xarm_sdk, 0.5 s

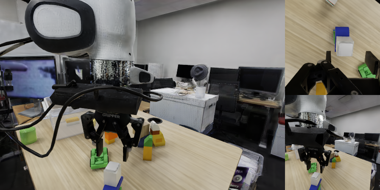R 328 -366 141, 0 1 -100, -43 90 1, 61. Camera 135 -585 356, 79 57 -23, 59 -80 5
arm.set_servo_cartesian([327.9, -366.0, 141.5, 179.6, 0.2, -154.5])
arm.set_gripper_position(590)

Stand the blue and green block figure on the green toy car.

arm.set_servo_cartesian([329.5, -368.3, 103.2, 179.8, -0.2, -155.0])
arm.set_gripper_position(591)
